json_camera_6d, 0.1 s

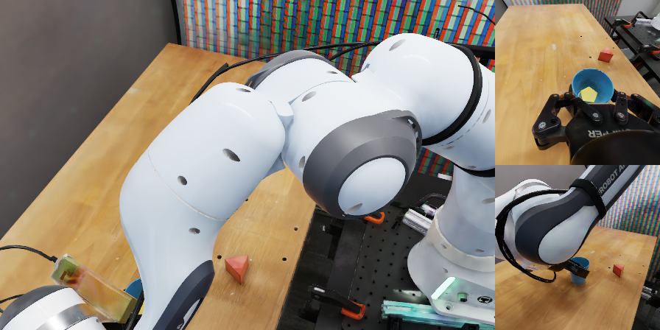R -172 243 819, 41 -7 91, 85 38 -35, 74. Camera 822, 0 -68 -73
{"arm": {"position": [-0.172, 0.243, 0.819], "rotation": [0.323, -0.921, -0.217, 0.854, 0.382, -0.353], "gripper": 0.074}}

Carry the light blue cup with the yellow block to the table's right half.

{"arm": {"position": [-0.161, 0.184, 0.802], "rotation": [0.347, -0.908, -0.234, 0.822, 0.414, -0.390], "gripper": 0.034}}
